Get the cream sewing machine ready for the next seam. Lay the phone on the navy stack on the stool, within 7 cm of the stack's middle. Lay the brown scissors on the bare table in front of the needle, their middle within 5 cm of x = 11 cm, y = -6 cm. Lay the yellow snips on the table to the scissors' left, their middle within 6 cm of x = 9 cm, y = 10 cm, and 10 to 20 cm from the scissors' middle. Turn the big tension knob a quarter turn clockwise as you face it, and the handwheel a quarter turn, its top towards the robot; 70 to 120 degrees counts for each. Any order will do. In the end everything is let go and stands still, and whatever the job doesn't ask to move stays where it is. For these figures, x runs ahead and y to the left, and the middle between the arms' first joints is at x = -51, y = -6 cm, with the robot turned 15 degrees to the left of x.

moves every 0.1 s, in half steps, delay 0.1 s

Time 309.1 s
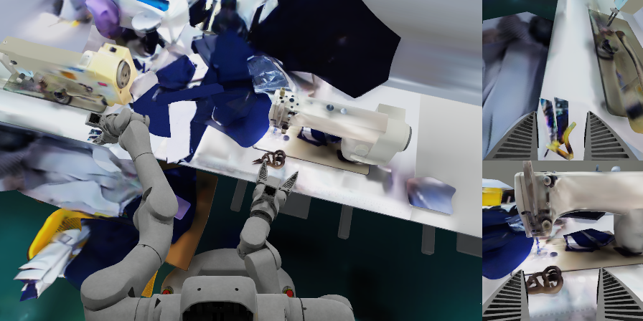C564 R537798388532541585593501465103e525775235 L367822436441574532520476595070e439752326

L500504502500500500494
L498500500500500500494
L500498500500500500494
L500498500500500502494
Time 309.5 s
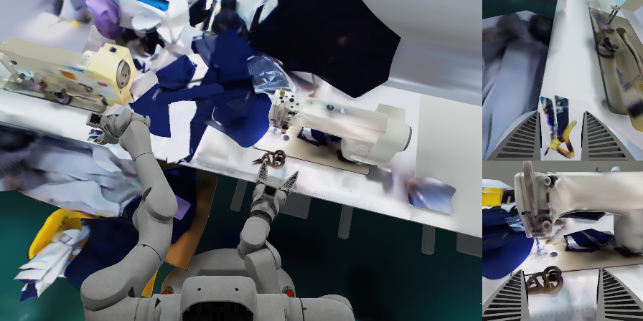C564 R537798388532541585593501465103e525775235 L367823436441574531520476595060e439752326

L500498500500500500494
L500498500500500500494
L498498500500500500494
L500500500500500500494
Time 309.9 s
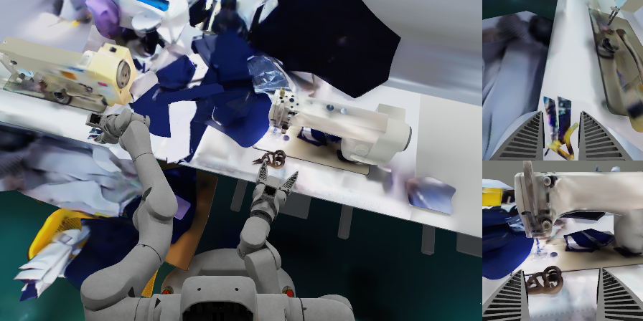C564 R537798388532541585593501465103e525775234 L366822436441574532520476595052e439752326

L500500500500500500495
L500500500500500500495
L500500500500500500507
hold
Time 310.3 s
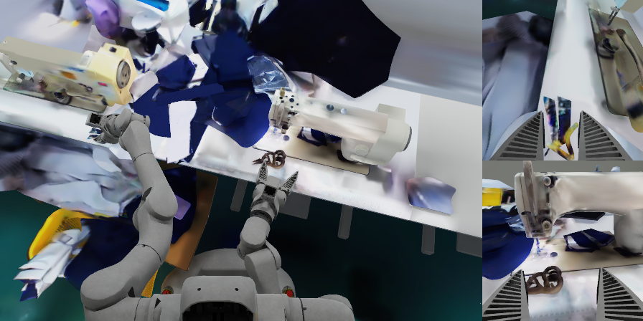C564 R537798388532541585593501465103e525775234 L366822436441574532520476595052e439752326

hold
hold
L500492502
L501486504
L508476508498504500500
